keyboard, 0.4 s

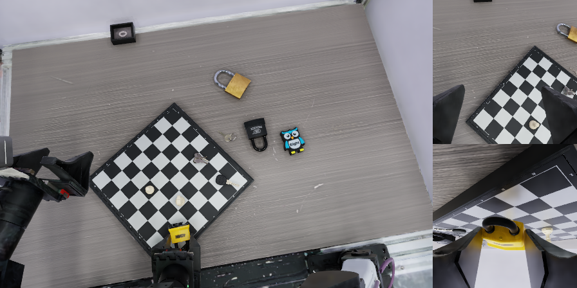R -82 690 -44, 0 94 34, -100 1 -2, 48. L -281 509 120, 15 32 93, 98 -17 -10, 87. Camera 755, 0 96 27, 100 0 0

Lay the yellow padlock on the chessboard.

R> a5 f10 s1 q1 x44
